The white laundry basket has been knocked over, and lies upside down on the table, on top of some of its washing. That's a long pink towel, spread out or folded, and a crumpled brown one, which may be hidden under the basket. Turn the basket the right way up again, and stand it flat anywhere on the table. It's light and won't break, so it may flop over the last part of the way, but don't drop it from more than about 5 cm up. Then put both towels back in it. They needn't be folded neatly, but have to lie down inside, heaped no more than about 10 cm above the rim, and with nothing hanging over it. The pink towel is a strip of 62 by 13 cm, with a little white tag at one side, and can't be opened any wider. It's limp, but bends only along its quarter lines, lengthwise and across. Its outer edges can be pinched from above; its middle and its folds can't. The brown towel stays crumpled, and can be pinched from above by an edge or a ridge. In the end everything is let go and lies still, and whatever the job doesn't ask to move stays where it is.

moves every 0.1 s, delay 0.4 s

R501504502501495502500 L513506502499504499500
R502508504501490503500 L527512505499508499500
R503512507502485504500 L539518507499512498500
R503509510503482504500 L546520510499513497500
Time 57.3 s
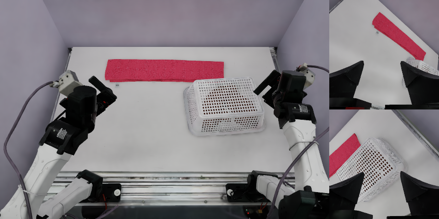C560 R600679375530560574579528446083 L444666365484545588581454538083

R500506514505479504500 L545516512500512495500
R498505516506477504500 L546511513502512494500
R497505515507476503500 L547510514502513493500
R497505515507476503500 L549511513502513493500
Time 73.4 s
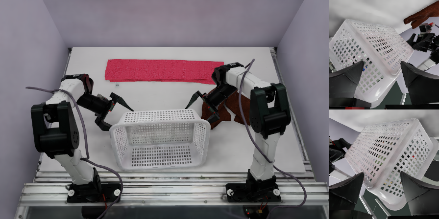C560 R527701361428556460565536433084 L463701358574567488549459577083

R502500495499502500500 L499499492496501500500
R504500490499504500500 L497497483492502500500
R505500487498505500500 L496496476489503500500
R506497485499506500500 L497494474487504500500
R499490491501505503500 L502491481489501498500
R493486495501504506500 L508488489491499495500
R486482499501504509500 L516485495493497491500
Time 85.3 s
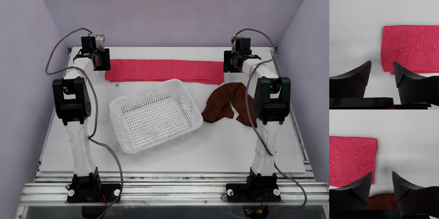C560 R583724444501575566600498500046 L423723447501574568600499500048

R492535499493507500500 L504529510500506501500
R495530500494507500500 L504524511501506501500
R496523500496506500500 L504518510502505501500
R498520500497505499500 L503515508502505501500
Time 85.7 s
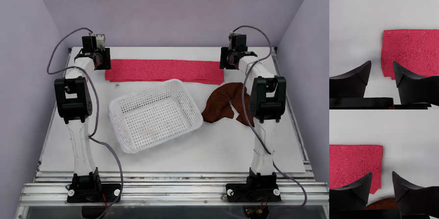C560 R579723448502574567600501497046 L423724450501573569600499500048

R499520498497504499500 L503516506502504501500
R499522498497503499500 L503517505501504501500
R499524498498503499500 L502520504501504501500
R499524499498502498500 L502522503500504501500
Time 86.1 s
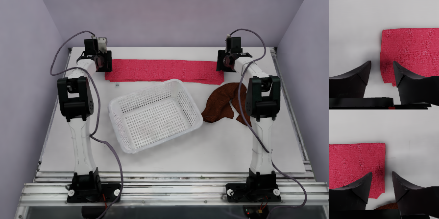C560 R577729449504577563600502492046 L424731452502574568600499498048

R499521499499502498500 L502520502500503501500
R499520499499502498460 L502518501500503501460
R499519498498502498460 L502517500500503501460
R499519497498502499466 L502517499499503501463
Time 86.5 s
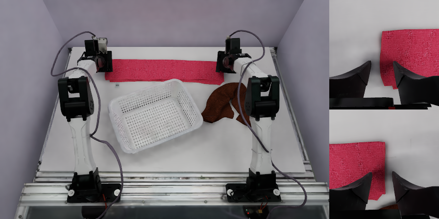C560 R577731449504578562600502491046 L424732453503573569600499497048

R503519497498502498492 L499518498499502502491
R503519497498502498492 L500518498498502502492
R503518496498502498492 L499517497498502502492
R503516495497502498492 L500516496498502502492
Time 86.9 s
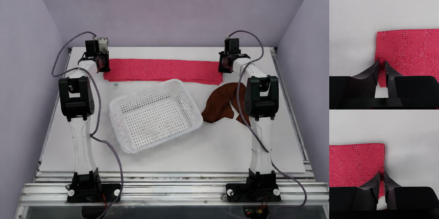C560 R576732449504577563600502491008 L425732454504572570600498496009

R503514494497502498492 L499515495497501501492
R503513494496501499492 L500514494497501501492
R503513494496501499492 L500513493496501501493
R503512494496501500492 L500513492496501500493
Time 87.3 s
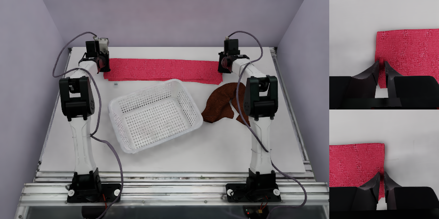C560 R576733450505577564600502491008 L425733455504571571600499495009

R502512494496501500492 L500512492495500500493
R502512494496501500492 L500512492495500500492
R501512494496500500492 L501512492495500500492
R502512494496500500492 L500512492495500500492
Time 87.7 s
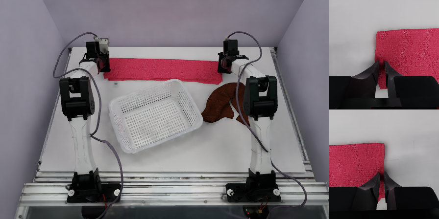C560 R576733450506576564600501490008 L425734455505570572600500494009

R500497495496499500492 L502497493495500500492
R498482496496497500492 L504482494495499500493
R496460498497495500492 L506460495496498500493
R495439500499493500492 L507439497498497500493
R493418503507493500492 L509417501506497500493
R493427504509493501492 L508421505509497499492
R492418502514493501492 L509406506515497498492
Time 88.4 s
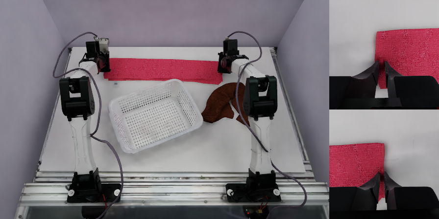C560 R576733450506577564599501490008 L425734455505570571600500494009

R492424503513494502492 L508412508515498497493
R492430503513494502492 L507419509515498497493
R490416505517494502492 L508406509518498497493
R490428504515494502492 L506416508517498497493
